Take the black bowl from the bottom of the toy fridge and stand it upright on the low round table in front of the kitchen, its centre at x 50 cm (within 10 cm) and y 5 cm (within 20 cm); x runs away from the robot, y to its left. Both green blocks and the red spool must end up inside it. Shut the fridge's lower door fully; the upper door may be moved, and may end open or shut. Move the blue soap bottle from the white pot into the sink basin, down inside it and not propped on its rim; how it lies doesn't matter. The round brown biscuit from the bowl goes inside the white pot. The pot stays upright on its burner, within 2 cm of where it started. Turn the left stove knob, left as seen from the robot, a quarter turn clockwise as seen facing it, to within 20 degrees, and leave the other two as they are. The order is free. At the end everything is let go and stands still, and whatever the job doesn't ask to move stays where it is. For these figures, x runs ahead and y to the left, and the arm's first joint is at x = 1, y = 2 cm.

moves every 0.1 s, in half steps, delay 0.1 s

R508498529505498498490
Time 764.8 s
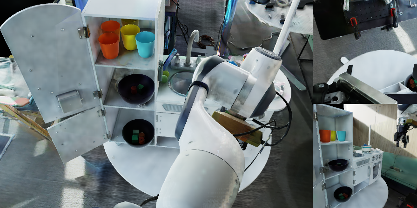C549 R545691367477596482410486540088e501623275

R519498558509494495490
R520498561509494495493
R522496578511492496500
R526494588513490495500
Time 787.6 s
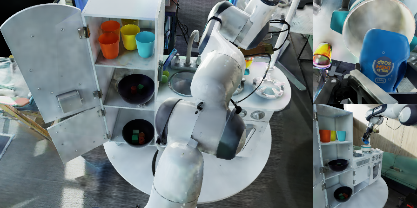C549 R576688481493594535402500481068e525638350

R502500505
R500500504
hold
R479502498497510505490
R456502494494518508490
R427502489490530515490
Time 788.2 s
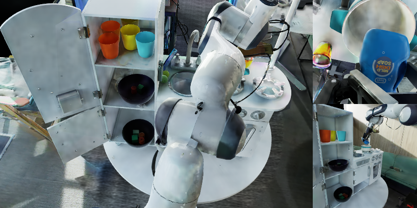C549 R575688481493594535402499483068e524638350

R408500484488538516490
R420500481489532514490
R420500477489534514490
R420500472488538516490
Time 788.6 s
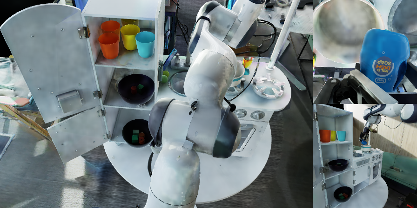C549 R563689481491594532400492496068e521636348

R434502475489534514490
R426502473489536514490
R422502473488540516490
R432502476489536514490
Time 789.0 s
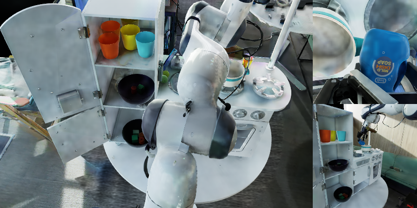C549 R552689478488595529402484512068e517633345

R429512477489536514490
R427522476486538515490
R437524478488534512490
R444544482488530512490
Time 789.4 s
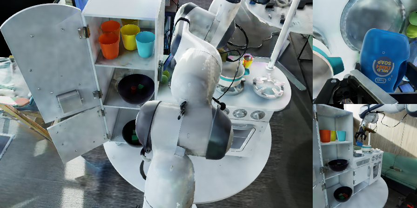C549 R541691476485595525407478528068e514631343

R454562484487526509490
R467562486488522507490
R478574490488518506490
R489580495492514503490
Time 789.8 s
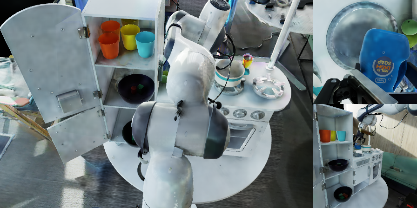C549 R533700474483596521411476538068e512630342

R496574500492510503490
R498576504493508501490
R501572507493508501490
R500566509495508502490
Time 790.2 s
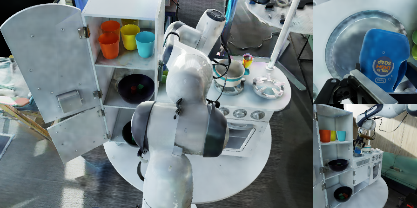C549 R532711472483597518412477541068e512631344

R500550509495506502490
R499540511496506503490
R499532511498506504490
R499528511499506502490
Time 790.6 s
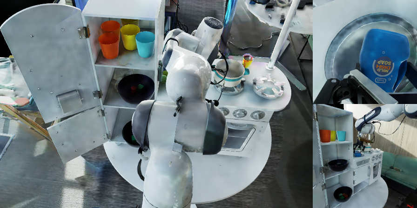C549 R532719472483597516412478542068e512633346

R499524511499506502490
R499522511
R499520511
R499520511
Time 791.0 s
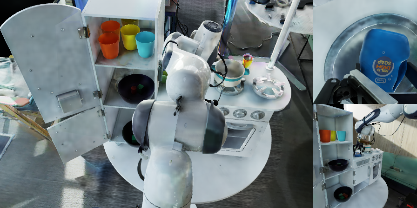C549 R532723472483597515412478543068e512633347

R499522511
R499518511
R499512511500504504514
R498506513500504504511
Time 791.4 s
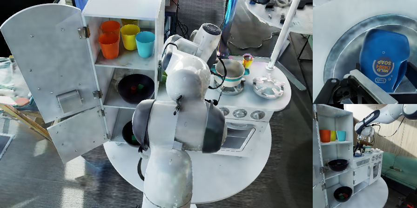C549 R533725472484598515412479543068e512634348

R498504513500504504511
R498502513
R498502513
R501502512
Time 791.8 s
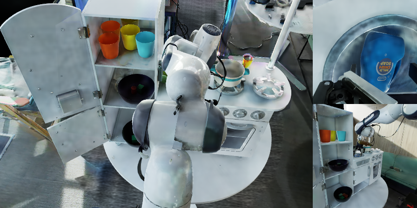C549 R532726472483597515413478543079e512634348

R501500512
R505500509
R505498507
R505498503
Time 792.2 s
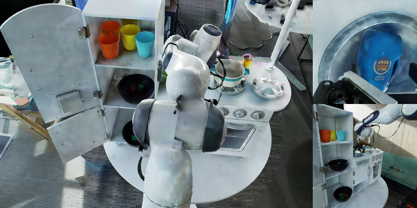C549 R532726473482597516413477544079e512634349

hold
hold
R498500495
R496500494
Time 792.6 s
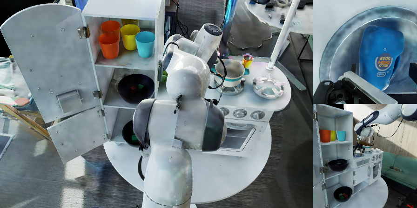C549 R533726474482597516413477544079e513635349

R496500494
R496500494
R497500496
hold
hold
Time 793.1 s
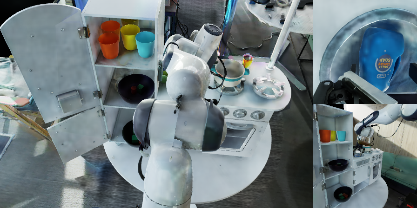C549 R532726473482597515413477545079e513635349

hold
R504472495
R509446491
R513412469501500498500
R515390447500502496500
R508412419500502491500
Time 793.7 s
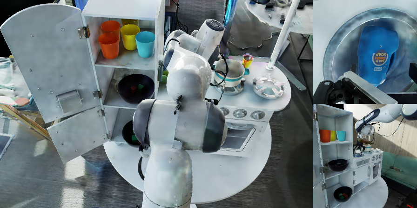C549 R533720473481597515414476545079e513633347

R500442398499504488500
R490478384497504488500
R488500401498502490500
R487508403499504488500
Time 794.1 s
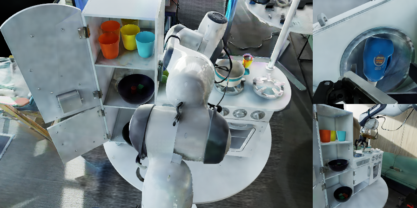C549 R533709462484598514414479547079e511627336

R488512401502504487500
R487512394503506486500
R489508412504504487500
R483512412504506487460
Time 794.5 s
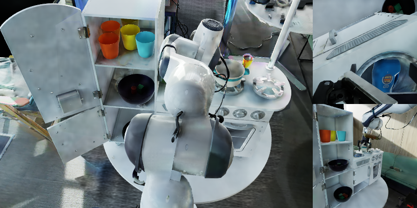C549 R532711450488599512415483549079e510623326

R477518411504506487460
R471526404504508487464
R475522423505506489473
R469532432506510492483
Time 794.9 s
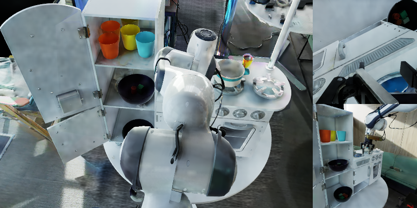C549 R529713439492599511416487553052e509620316

R463544438506512492492
R456558439506516492500
R465548454506512492500
R462552464507512495500
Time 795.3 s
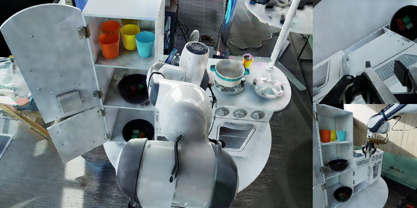C549 R524720430493599511420488559040e509619309

R461558475507516495500
R454570480506518496500
R463556484506514496500
R461560492506514496500
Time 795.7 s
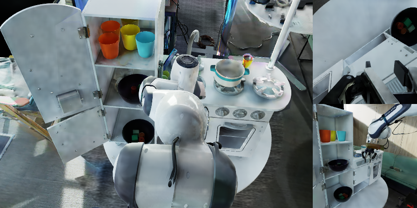C549 R517728426494599512426488566040e508619308

R461566499506516496500
R454578502507518499500
R463564502505514498500
R461568503504514500500
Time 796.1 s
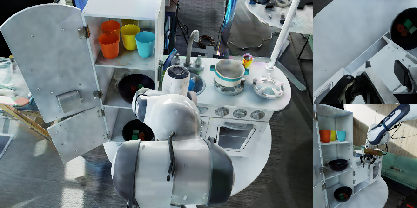C549 R512738425494599513433487573040e507619311

R458570504506516501500
R451578505506518501500
R458564504506514501500
R456566503505514503500
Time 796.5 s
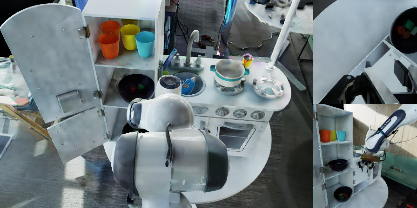C549 R506748425495599514440486579040e506620317

R455570505505516503500
R449578504507520503500
R456564503505514503500
R454568504505514503500
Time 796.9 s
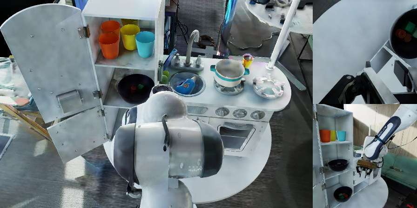C549 R500758425494599515448485584040e505622324

R452570508505516503500
R448578510506518505500
R456562508505512503500
R459566520505510503500
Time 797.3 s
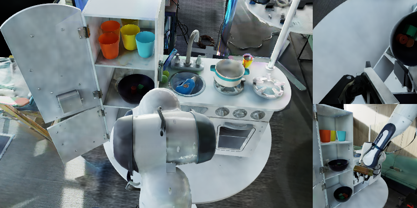C549 R494768426494599515457483589040e503625333

R459566534505510503500
R460568545505510503500
R467560542505506503500
R476554546506504501500
